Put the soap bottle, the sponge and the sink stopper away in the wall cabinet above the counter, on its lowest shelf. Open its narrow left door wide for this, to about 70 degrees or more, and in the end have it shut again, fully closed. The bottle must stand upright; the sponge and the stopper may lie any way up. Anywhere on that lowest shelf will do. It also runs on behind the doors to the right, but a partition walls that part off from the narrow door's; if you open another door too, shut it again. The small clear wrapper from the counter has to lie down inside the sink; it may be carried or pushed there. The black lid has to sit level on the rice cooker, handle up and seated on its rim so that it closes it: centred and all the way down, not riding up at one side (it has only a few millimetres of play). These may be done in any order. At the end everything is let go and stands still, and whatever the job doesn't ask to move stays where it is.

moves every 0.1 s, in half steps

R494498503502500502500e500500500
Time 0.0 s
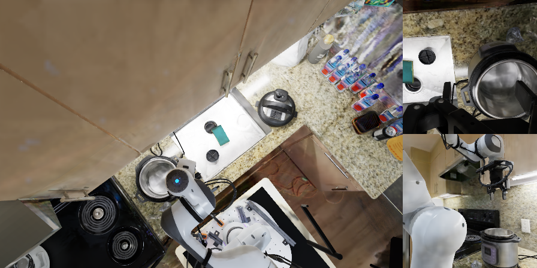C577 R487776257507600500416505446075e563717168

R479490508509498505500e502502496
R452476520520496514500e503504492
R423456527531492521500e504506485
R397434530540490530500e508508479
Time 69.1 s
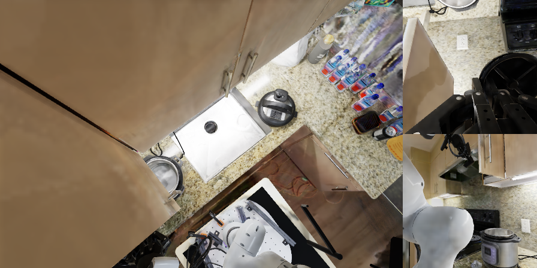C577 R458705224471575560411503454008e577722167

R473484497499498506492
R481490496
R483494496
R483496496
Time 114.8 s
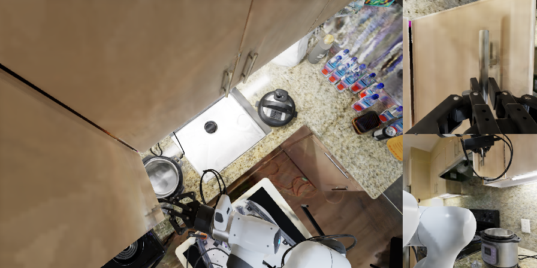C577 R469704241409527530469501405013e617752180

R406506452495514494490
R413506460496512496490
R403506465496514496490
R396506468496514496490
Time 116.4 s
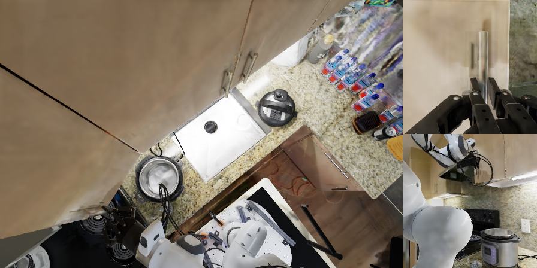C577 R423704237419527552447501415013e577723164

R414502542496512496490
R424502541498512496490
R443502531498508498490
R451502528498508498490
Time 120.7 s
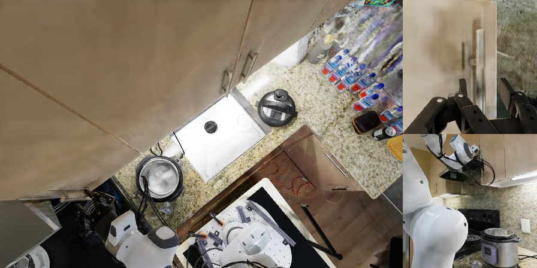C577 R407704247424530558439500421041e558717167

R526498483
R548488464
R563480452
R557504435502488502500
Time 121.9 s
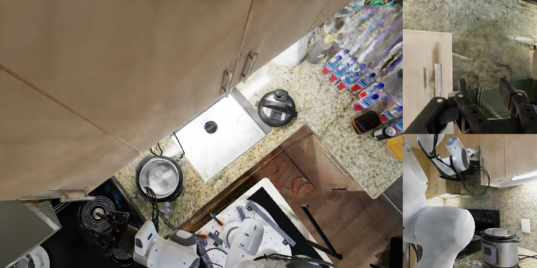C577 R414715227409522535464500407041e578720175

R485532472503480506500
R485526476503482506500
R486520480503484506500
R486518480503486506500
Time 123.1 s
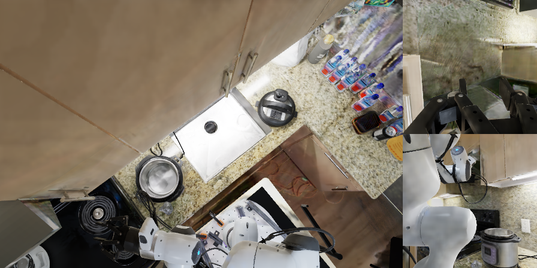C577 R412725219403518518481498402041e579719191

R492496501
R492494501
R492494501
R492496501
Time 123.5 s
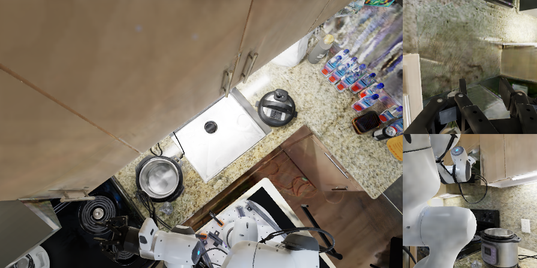C577 R412725219403517518482499402041e579719191

R494496503
R494496503
R496496504
R498494504
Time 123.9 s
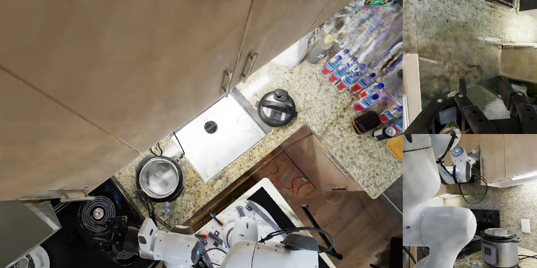C577 R411725218403516518482500402041e578718191

R498494504
R498496502
hold
hold
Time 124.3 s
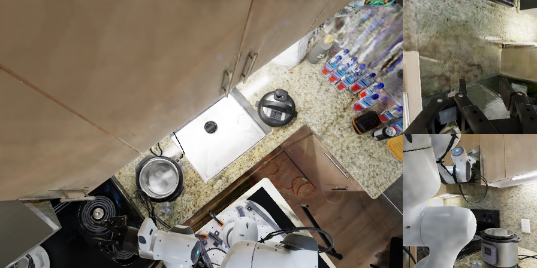C577 R411724219403516518482500402041e578718191

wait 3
R500506498498500498500e500500500
R496524496495502494500e495498493
R489554491490504487500e488496483
R482592488483508478500e478492470
R480630484478512470500e467490458
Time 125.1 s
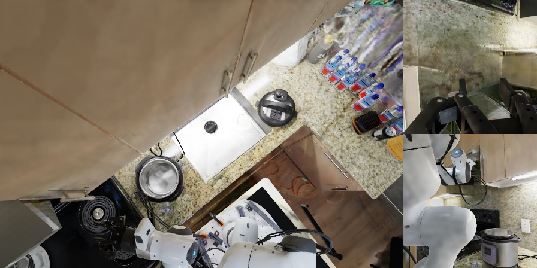C577 R409729218404521519481499402041e576718190

R482666486472518465500e458488448
R491698493465526460500e449488443
R502724502461534456500e441490442
R518744512458540452500e434490447
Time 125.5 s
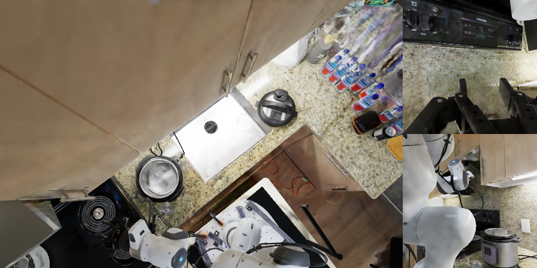C577 R406760217414545524468489406041e567715182

R537756522456548451500e428492454
R556762528456554451500e423494461
R576760529458560452500e422496467
R596754529460564454500e421498475
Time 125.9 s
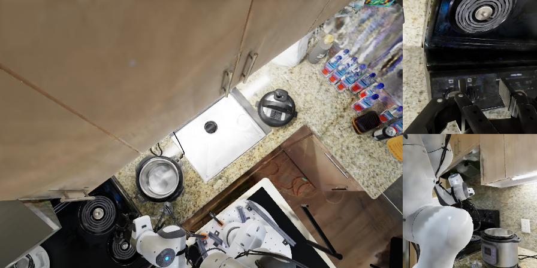C577 R413799221437571531441482421041e555714177

R614742527465568456500e424500485
R625722522469568457500e429500492
R633700515471568461500e434502500
R632676509476564465500e440502505
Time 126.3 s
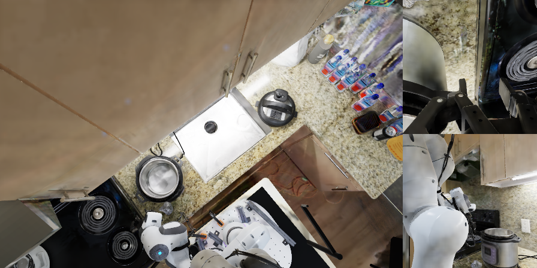C577 R428829224462586534418486444041e544714176

R627650505482560468500e449502508
R619626500487554473500e457502511
R604600498489546477500e465502510
R586576496492538483500e475502507
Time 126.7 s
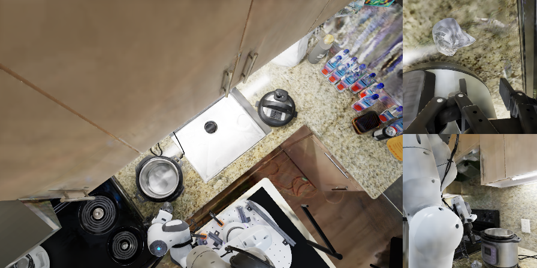C577 R445851225486594532405496471041e537714179

R564550497496528486500e484502502
R544530497499518490500e494502497
R530518499501512494500
R524512499502508496500
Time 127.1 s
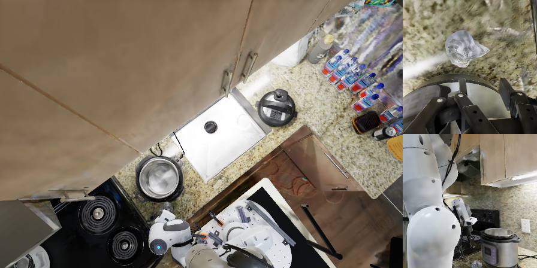C577 R449854224491595531403498477041e535714180

R522510501502506496500
R522508501502506496500
R522508501502506496500
R520508500502504496500
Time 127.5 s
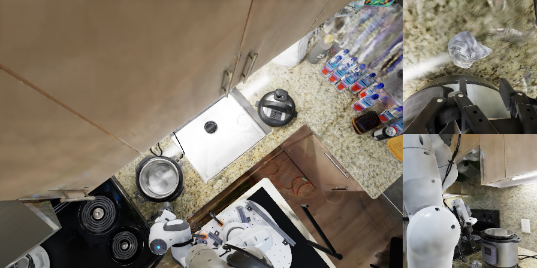C577 R450855224493595531402499479041e535714180

R514504500
R508500501
R504498502
R502496502
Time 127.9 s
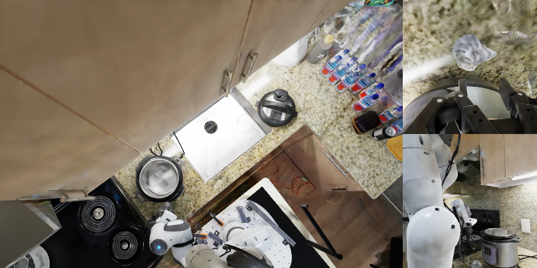C577 R452856224494595531402500480041e535714179

R500496502
R500496502
hold
hold
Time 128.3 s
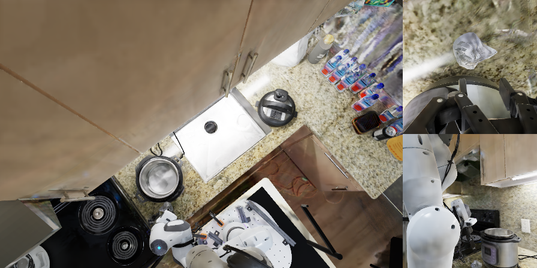C577 R452856224494594532402500480041e535714179

hold
hold
hold
hold
R500522502498510500482
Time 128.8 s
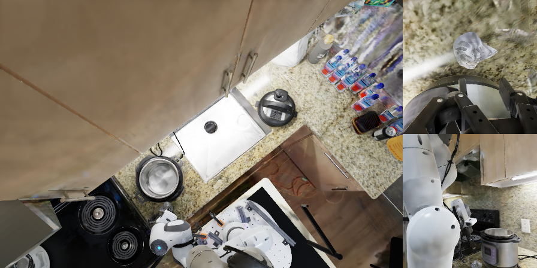C577 R452856224494594532402500480040e534714179

R501544508496518500482
R499562512496524500484
R491572513490528501492
R480552504486522504500
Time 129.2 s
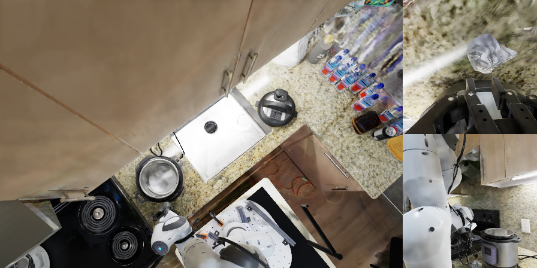C577 R457864228500593538401504491022e528715186

R466546500481522508500e485520719
R461542496481520508500
R467544496485518506500
R475546493486512504500
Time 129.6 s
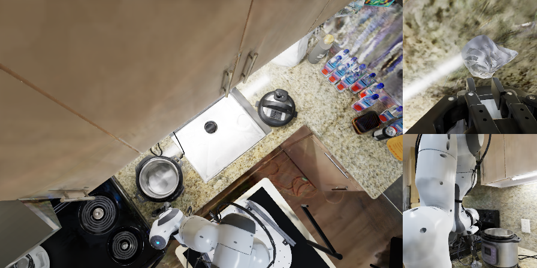C577 R455868229501594534400501500022e527717208

R479544492488508503500
R483538492490504503500
R483530494492502501500
R486526498494500501500
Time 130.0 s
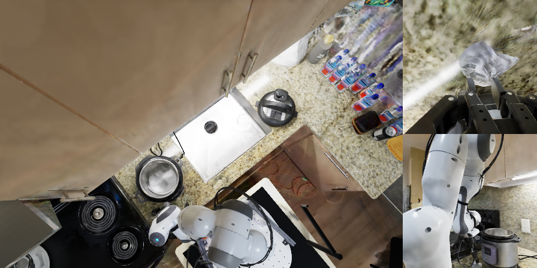C577 R454872229502595532400501503022e525720218

R488526497
R490528497
R492530497
R493528495494500501500
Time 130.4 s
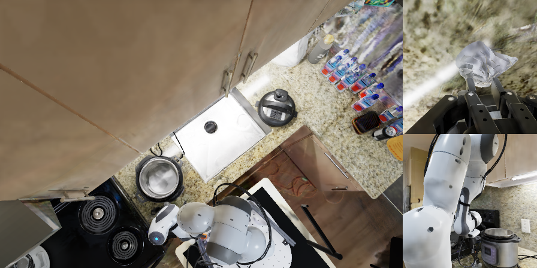C577 R453873230501595532400500503022e524721221

R495526493494500501500
R497524490494500501500
R499522490494500499500
R501520490494500499500
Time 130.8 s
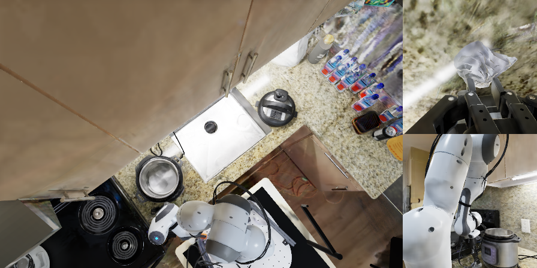C577 R452874231501595532400500503022e524722222

R501520490494500499500
R501520490494500499500
R503518488494500499500
R503512488
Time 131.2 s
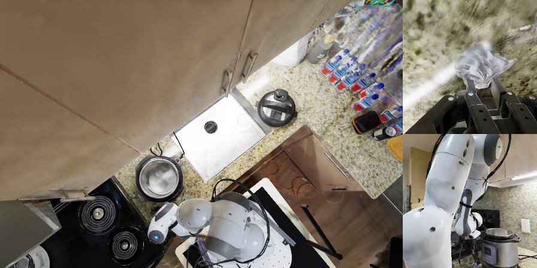C577 R452875231501595532400500503022e523723224

R505510487
R505510487
R505510487
R505510487
R505510487
R505510487
R505510487
R505510487
R505510487
R522510483494490501500
R542510479494480499500
R566512476492468499500
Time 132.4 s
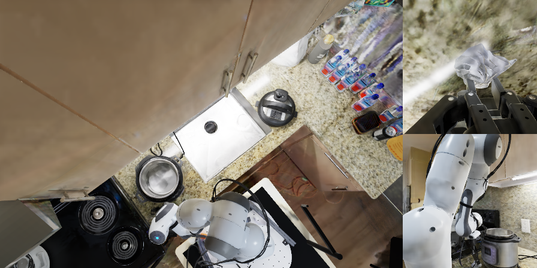C577 R452875231498595532400499498022e524723223

R590512474490460497500
R615512481491456495500
R634512489493454493500
R641512504495452491500
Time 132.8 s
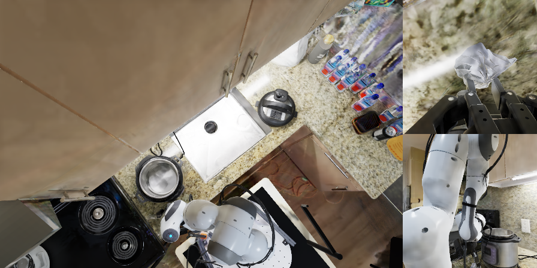C577 R458875229488595528403495475022e528720220

R645514519495454489500
R643514534496456486500
R640514542498458486500
R633514549498462486500
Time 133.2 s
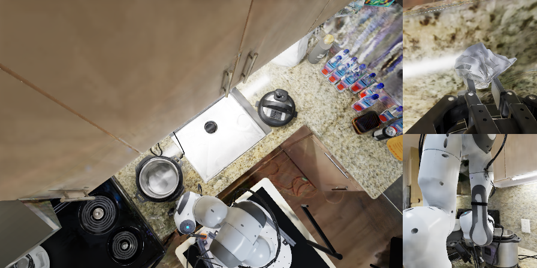C577 R471875234482596523412495453022e532718218

R627512556500464486500
R620512563500466486500
R612514568501466488500
R605514572501468490500
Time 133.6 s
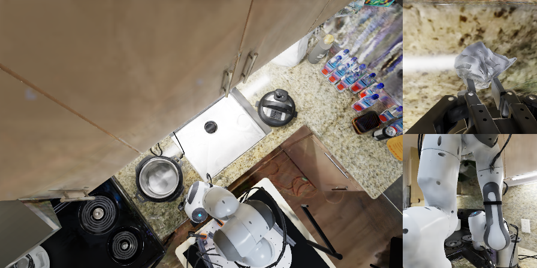C577 R481875242481596519421497439022e536718220

R593514574501470492500
R581514575501472492500
R573512578501472494500
R568512583501472494500
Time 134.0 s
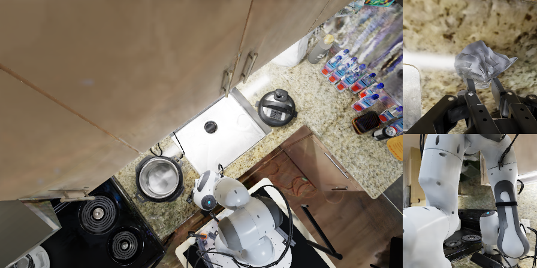C577 R491876252481597516430498429022e541720225

R562512585502472496500
R554512588504472496500
R549510591504472496500
R545510595506472495500
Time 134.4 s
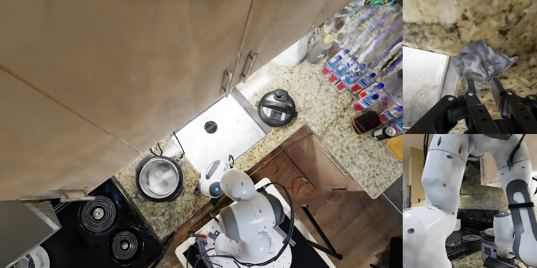C577 R500876264480597512440498420022e543723231

R543510598506474495500
R529510575504480498500
R524502570504482500538
R522498566504482500538
